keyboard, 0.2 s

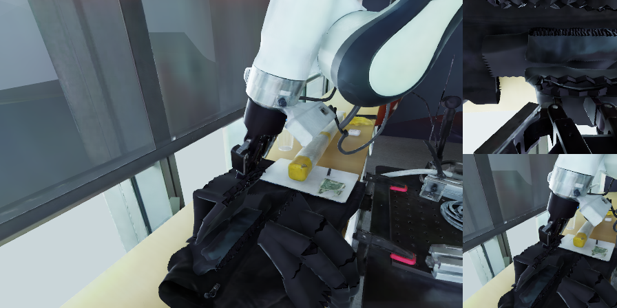R 11 237 417, -29 94 18, -57 -2 -82, 31. Camera 444, -4 41 91, 100 9 0

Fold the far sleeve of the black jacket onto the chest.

> d1 f1 x31
